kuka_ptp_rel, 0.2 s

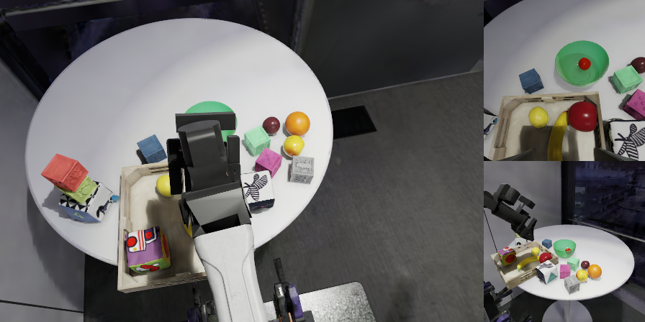R joints 0 94 92 -41 -2 9, 434 12 209, 74 3 -68, -9 -99 -14, 74. Camera 150 1 766, 47 -12 -88, -25 -97 0

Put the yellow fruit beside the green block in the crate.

PTP_REL {A1 -3.46, A2 3.15, A3 5.59, A4 -4.01, A5 -0.54, A6 -0.97}
